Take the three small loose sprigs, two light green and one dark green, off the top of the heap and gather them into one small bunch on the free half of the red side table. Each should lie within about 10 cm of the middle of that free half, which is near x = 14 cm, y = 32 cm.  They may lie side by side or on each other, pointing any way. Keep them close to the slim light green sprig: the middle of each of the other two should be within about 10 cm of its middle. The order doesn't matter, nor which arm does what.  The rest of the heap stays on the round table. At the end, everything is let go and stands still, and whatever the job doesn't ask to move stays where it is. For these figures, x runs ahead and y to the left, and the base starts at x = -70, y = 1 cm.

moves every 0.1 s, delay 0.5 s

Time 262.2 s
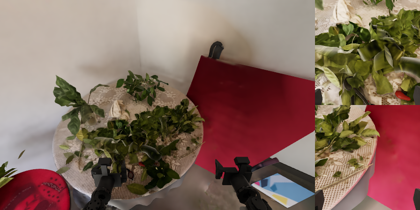C543 R578655326501534594600499499089e571647166 L452657325500537593600500500089e459647166 E500542

B520495488
B520495488
B520495488
B520495489
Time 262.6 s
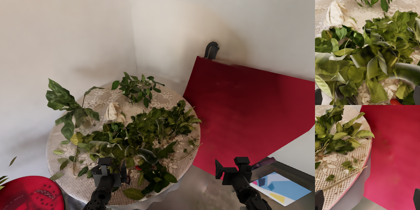C542 R578655327501534594600499499089e572646168 L452656326499537593600500501089e460647167 E500542

B520495489
B519495489
B519495488
B519495488
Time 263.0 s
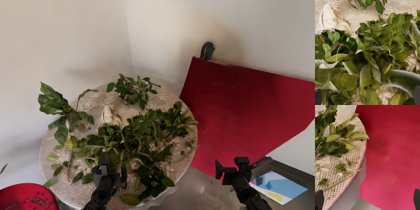C542 R579655326501534594600499499089e572646167 L452657325499537593600500500089e460647166 E500542

B520495488
B515496491
R500498500 B510497495
B506498498
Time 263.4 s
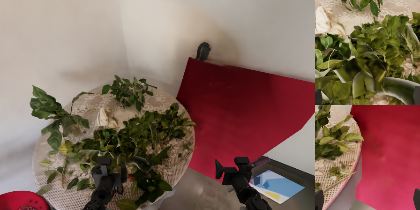C543 R578655326501534594600499499089e572647166 L452657324499537593600500501089e460647166 E500542

hold
hold
hold
E620570
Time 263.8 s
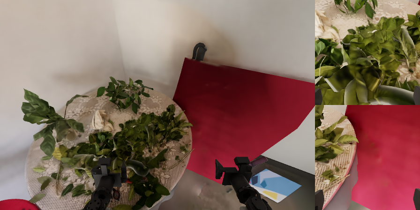C543 R577656327501534594600499500089e572647168 L451657326499537593600500501089e459647167 E500542

E620570
R501498500 E583525
E524499
hold
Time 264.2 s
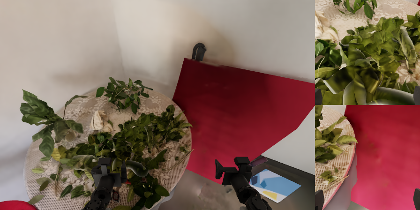C543 R577656327501534594600499500089e572647167 L451657325499536593600500501089e459647166 E503544

hold
L503502506497503503491
L506506512493507507491
L510508525488513512495
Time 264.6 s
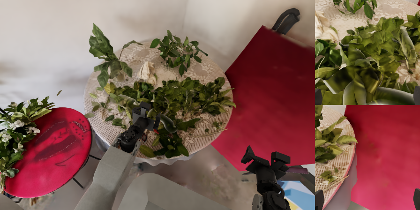C557 R605655288539534585591499459089e534647145 L489657339537536585592500460089e431647191 E524557

R500498501 L513509535485517516500
L514511542483520519500e462505608
R500498500 L509518543481521522500e391456666
R500498500 L508509535486516516500e400452644
R500498500 L507517539481520522500e386411687
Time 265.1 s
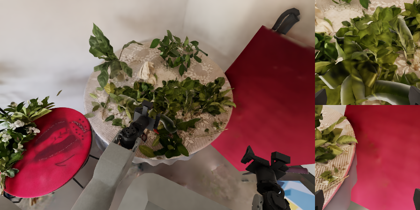C557 R605655288539534585591499459089e534647145 L491660340540547579589502454080e429649198 E524557

L506526548474526529500e392373726
R500498500 L502534558470530536500e409341753
L493535572467532542500e434311772
L476538575467530545500e447304760
